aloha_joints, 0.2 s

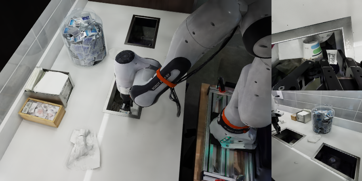R joints -2 6 5 -142 1 148 11, 468 30 20, -3 2 -100, 17 99 2, 23. Camera 320 493 905, 13 -53 -84, -97 -24 0
[-0.040, 0.104, 0.093, -2.480, 0.020, 2.581, 0.193, 0.27]

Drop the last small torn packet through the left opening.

[-0.046, 0.117, 0.075, -2.440, -0.032, 2.572, 0.187, 0.14]
